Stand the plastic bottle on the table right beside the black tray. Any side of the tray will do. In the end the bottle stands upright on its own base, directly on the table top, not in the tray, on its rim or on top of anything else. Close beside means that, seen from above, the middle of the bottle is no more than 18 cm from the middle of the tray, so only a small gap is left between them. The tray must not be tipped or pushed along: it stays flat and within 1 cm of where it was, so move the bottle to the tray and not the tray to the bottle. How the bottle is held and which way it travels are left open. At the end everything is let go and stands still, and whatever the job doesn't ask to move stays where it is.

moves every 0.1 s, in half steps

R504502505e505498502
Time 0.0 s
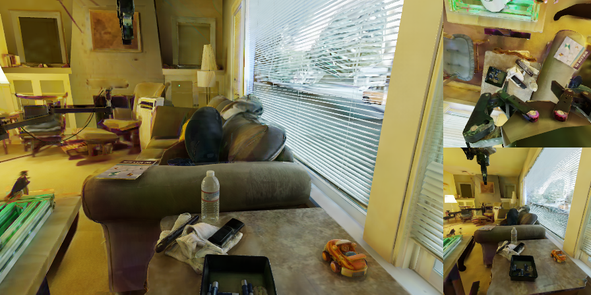C516 R445486406501600498464502593088e351421332

R517508515e522490506
R538518530503500501500e547480515
R564532552503500503500e582468525
R587548570504500505500e615460539
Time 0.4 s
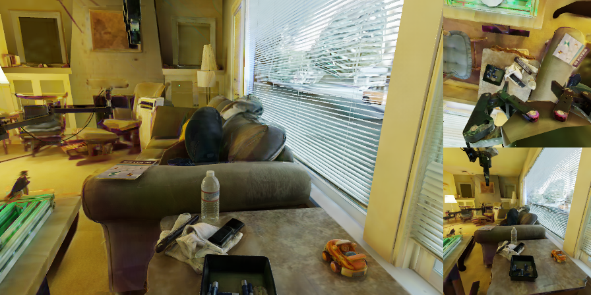C516 R449489410501600500463500593088e356419334

R609568587504500505500e649458554
R624590603503502507500e676464571
R631614615503504507500e693476587
R633640621500504506500e705494604
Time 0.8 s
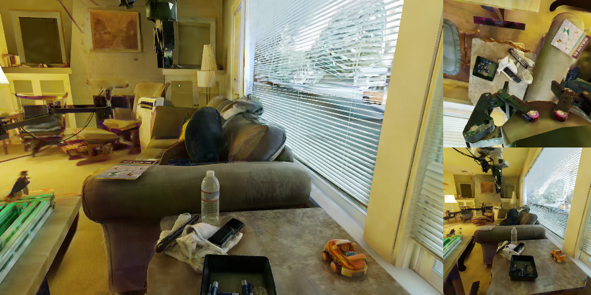C516 R465503423500600504462496593088e376415342

R632664623498504505500e705516617
R625686620497504503500e698538626
R613702614494504502500e686560634
R600710602494504500500e669578634
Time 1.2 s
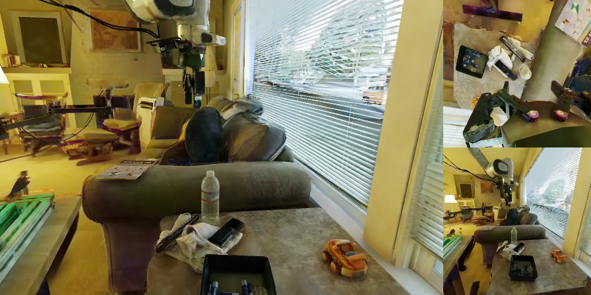C516 R480530438498600504463495593088e402418358

R586710590493504499500e649592627
R572702576495504498500e626600619
R558686563494502496500e603600605
R546660550493502494500e579592589
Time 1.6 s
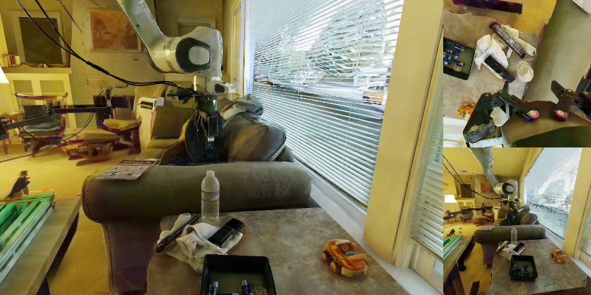C516 R488561448497600502463497593088e420430373

R537626539495502493500e558578569
R531582528496502495500e537556548
R526540517e520534528
R524510512
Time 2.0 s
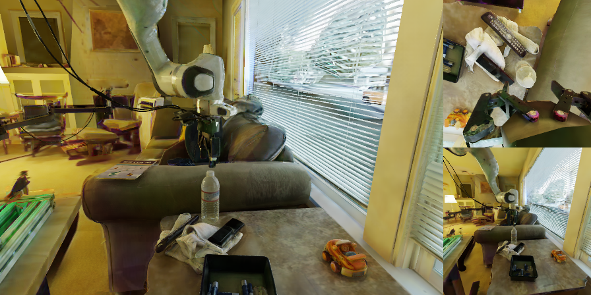C516 R490575451497600501463499593088e427439381

R521496509
R517494506
R512496504
R512498502
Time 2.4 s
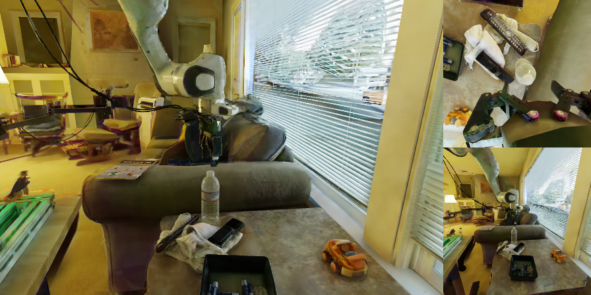C516 R491575452499600501463499593088e427439381

R509500501
R504502500
hold
hold
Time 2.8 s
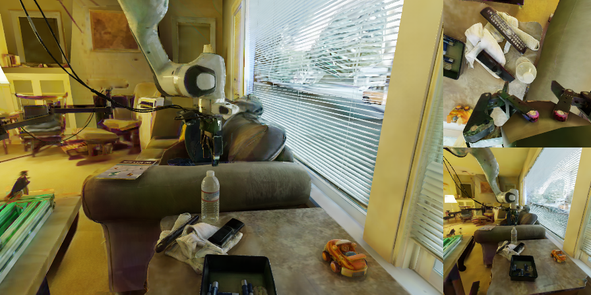C516 R492575452500600500464500593088e427440382

hold
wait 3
R499514503
R500526506
R499534509
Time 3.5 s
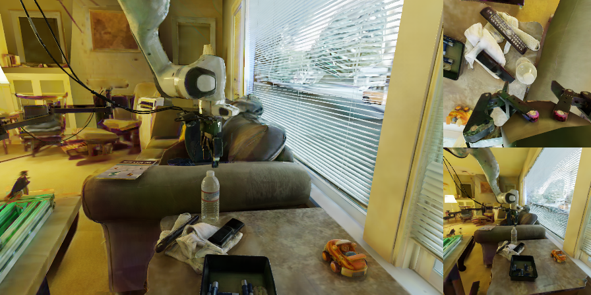C516 R492576452499600499464500593088e428441382

R502532510
R504530509
R506524509
R506522509
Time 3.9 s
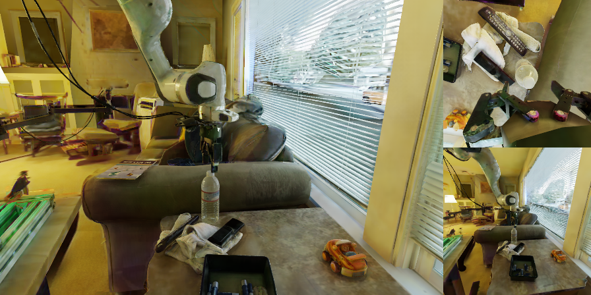C516 R491581452498600498464501593088e429443384

R506522509
R506518509505500496500
R507516508505500496500
R507516508505500496500
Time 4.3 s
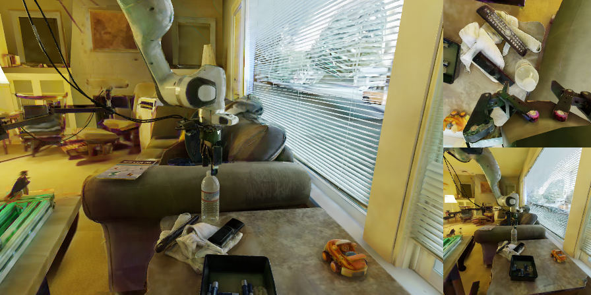C516 R491583452498600498464501593088e430445385

R507512508
R506508509
R506504509505500496460
R506502509505500496460
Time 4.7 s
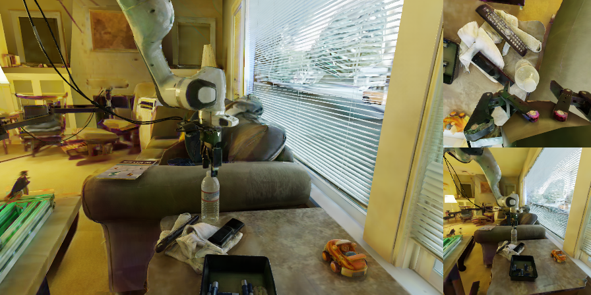C516 R491584453498600498464501593081e430445385

R505502507503500497460
R505502507503500497460
R504502505503500497460
R503502503501500497460
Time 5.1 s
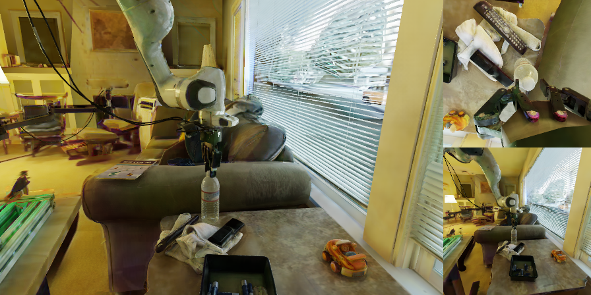C516 R492584454500600500464500593043e430445385

R500502500502500499460
R499502498500500500462
R499500498500500500471
R497500499500500500473
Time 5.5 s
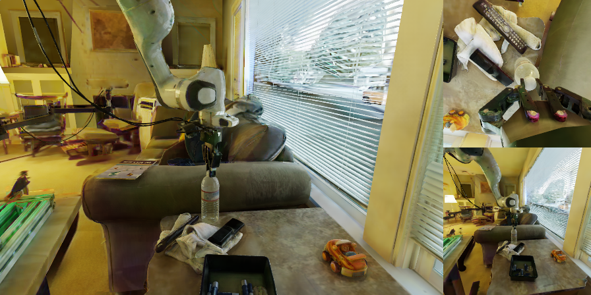C516 R492584454500600500464500593028e430445385

R497500499500500500473
R497500499500500500473
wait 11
R497478499
R497456499
R504418494
R511378489
R529382466
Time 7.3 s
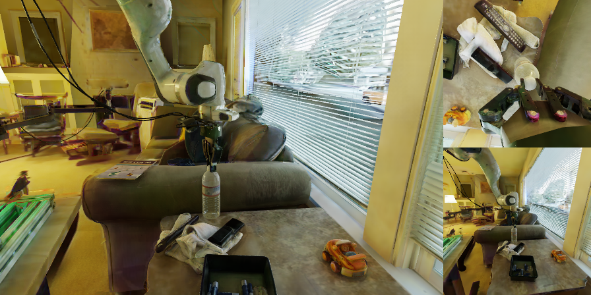C516 R493580454501600501464500593028e429443384

R546402444
R560432426
R548460437498496505490
R548474437500494506490
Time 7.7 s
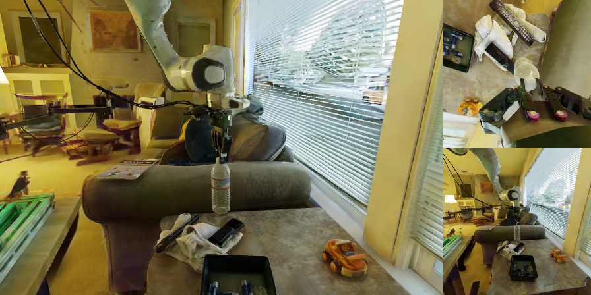C516 R502570446503600500466501594028e428438378

R549478439500494506490
R557478433500494506490
R548476448500494506490
R552476447500494506490
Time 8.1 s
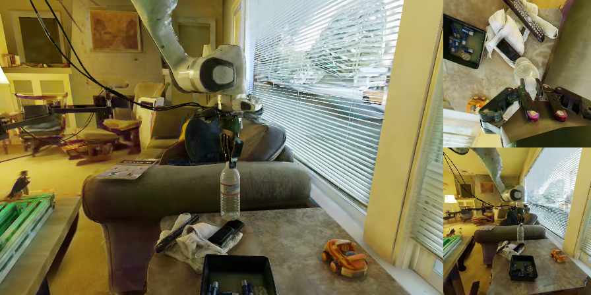C516 R509570436503600499466502594028e431438375

R553476446502494506490
R559476439503494507490
R551476451503494507490
R554476448503496507490
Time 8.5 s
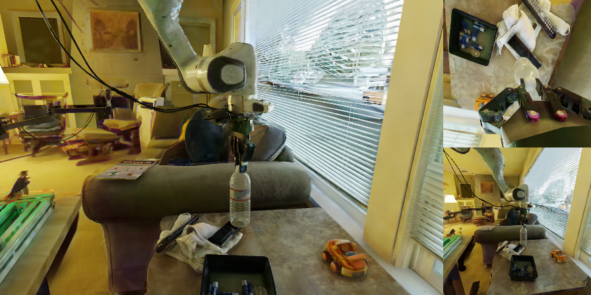C516 R517570426503600499466502594028e433438372

R556478447503496507490
R560480441503494507490
R550482454503494507490
R553486450503494507490
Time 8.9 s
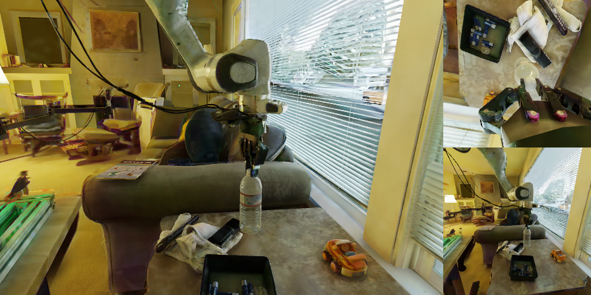C516 R524569417503600498466503594028e435439369

R554490448505494507490
R559492439505496507490
R551492451505496507490
R540516466505496507490
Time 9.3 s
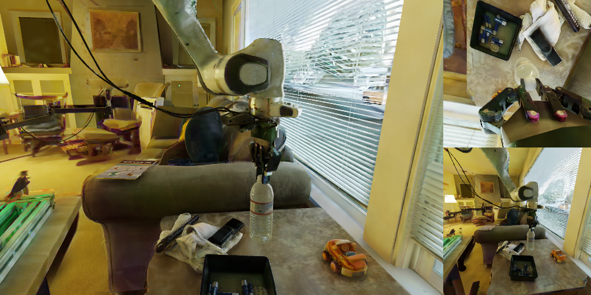C516 R530570407503600498466503594028e438440366

R530534483505494507490
R524546495505494507490
R524538501506494504490
R526532507507494501490
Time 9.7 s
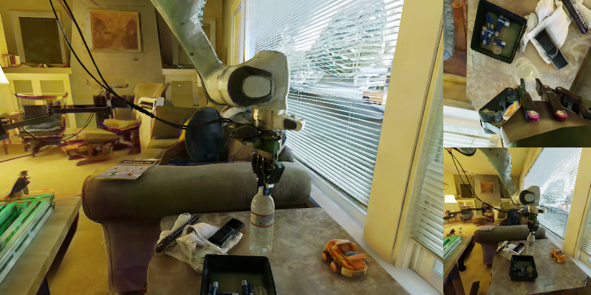C516 R530577404500600497466503594028e441444366

R527524508507496501490
R525518509507496501490
R525512509507496501490
R525508509507496501490
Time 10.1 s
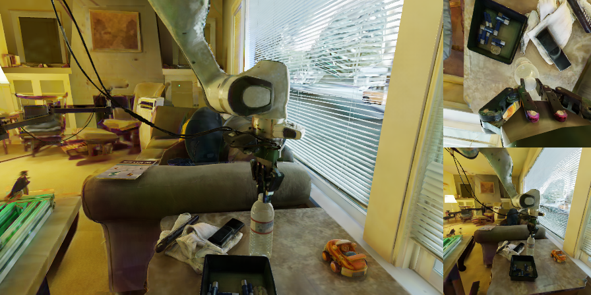C516 R530581404500600497465503594028e443446367

R525508507507496501490
R525502507507496501490
R525500507506496500490
R525500507506496500490
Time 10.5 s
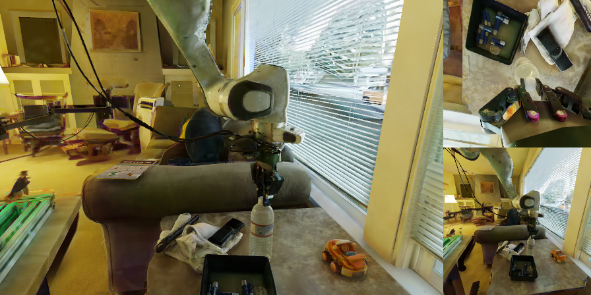C516 R530584404500600497466503594028e444448367

R525498507507496501490
R525500507507496501490
R523500508507496501490
R522502506507496501490
R522502506507496501490
R522502506507496501490
R520502507505496502490
R520502507505496502490
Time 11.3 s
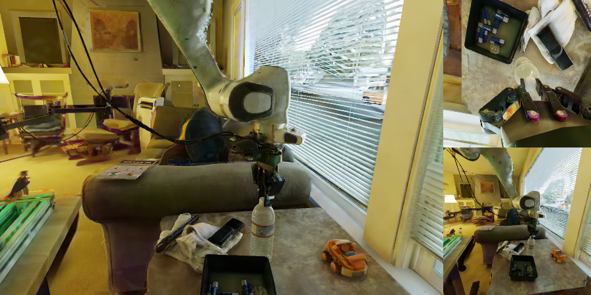C516 R532584404500600498465502594028e445448367

R518502508505496502490
R513502505
R504500505
R497500503
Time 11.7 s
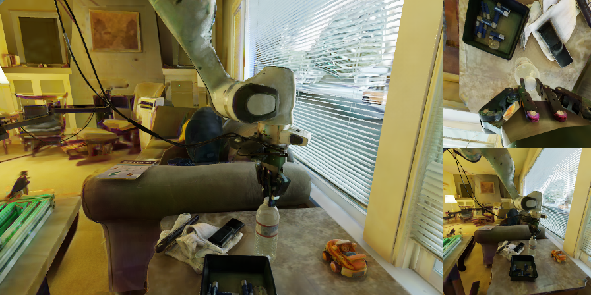C516 R534584405501600500464500593028e446450367

R493500503
R493500503
R492500501
R492500501
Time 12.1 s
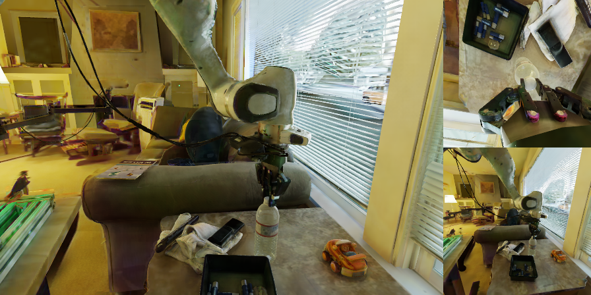C516 R534584405500600500464500593028e446450367

R494500500
R494500500500500500523
R496500500500500500523
R495500498500500500523
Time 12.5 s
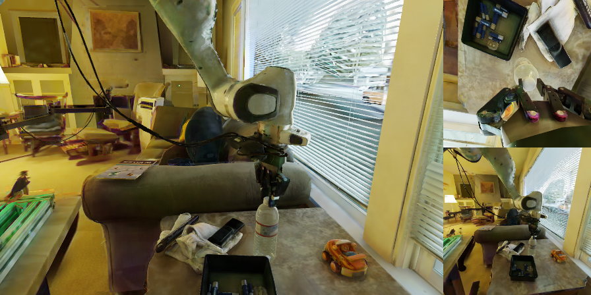C516 R534585406500600500464499593040e446450367

R497498497500500500515
R500496496499500498506
R500496496
R500496496
R500496496
R500496496
R500496496
R500496496
R501496497
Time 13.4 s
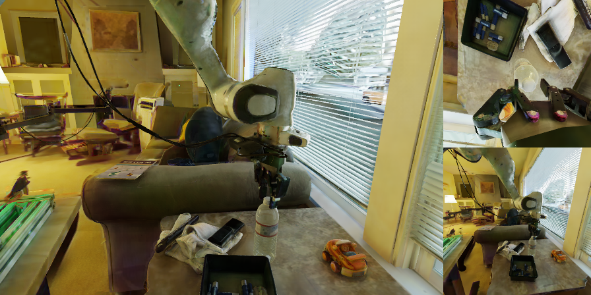C516 R533585405499600500464499593051e446450367

R501476497499500498538
R501458497499500498538
R501430497499500498535
R497412497498500501526
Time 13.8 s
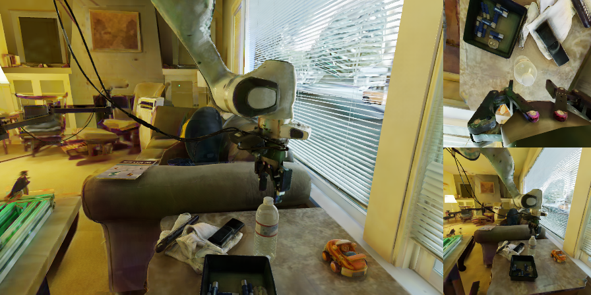C516 R535581406501600501464499593071e445448366

R491398495497500503517
R489394494497500503509
R488424492
R486458493
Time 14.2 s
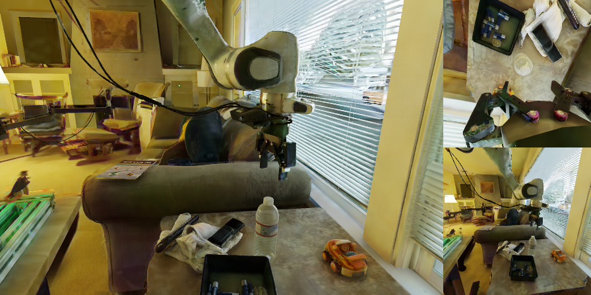C516 R535565406502600501464499593088e439441364

R486488493
R489504494
R491508495
R497504497
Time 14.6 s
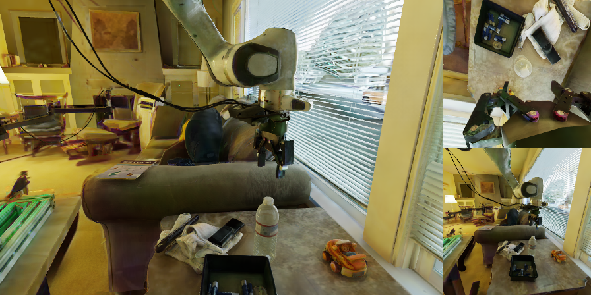C516 R533564405500600501464499593088e438439364

hold
R504500500
R505500502
R505498502
R505498502
R505500502
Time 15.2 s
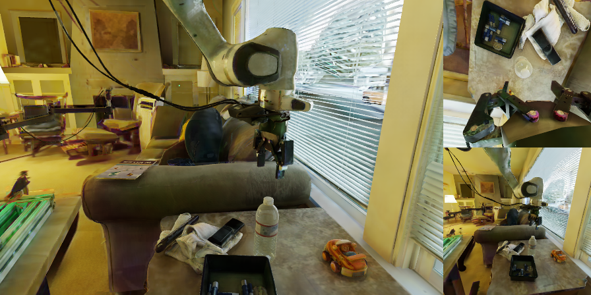C516 R533564405500600500464500593088e438439364

R505500502
R503502503
R503502503
R503504501
R503504501
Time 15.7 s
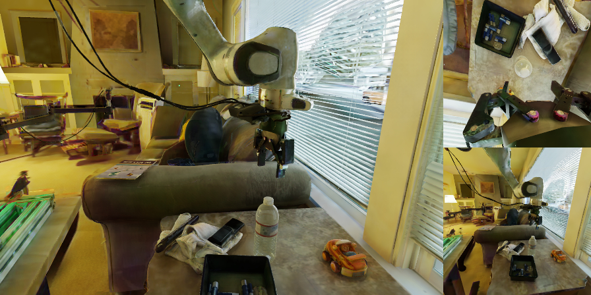C516 R533564405500600500463500593088e438439364

R502504499
hold
hold
hold
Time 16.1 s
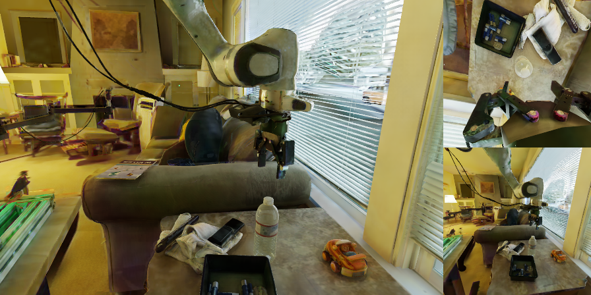C516 R534565405500600500464500593088e439440364

hold
hold
hold
hold
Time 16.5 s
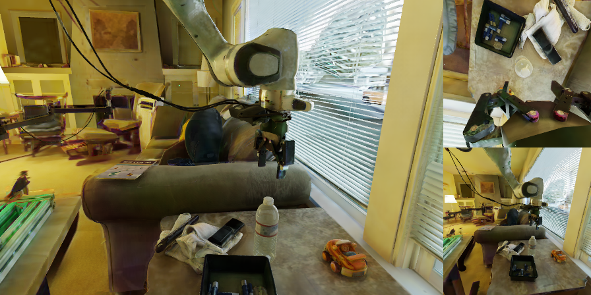C516 R534565405500600500464500593088e439440364

hold
hold
hold
hold
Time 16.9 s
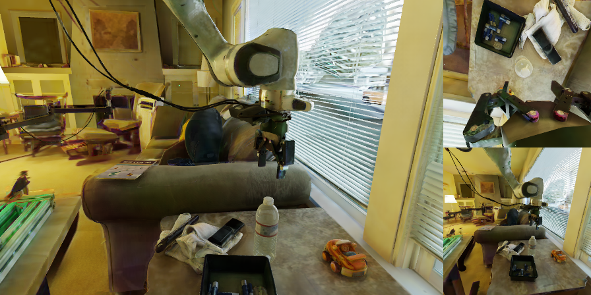C516 R534565405500600500464500593088e439440364

hold
hold
hold
hold
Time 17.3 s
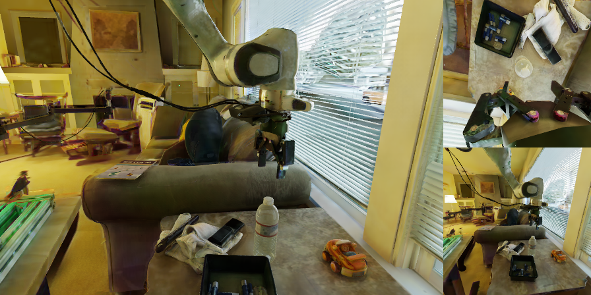C516 R534565405500600500464500593088e439440364

done
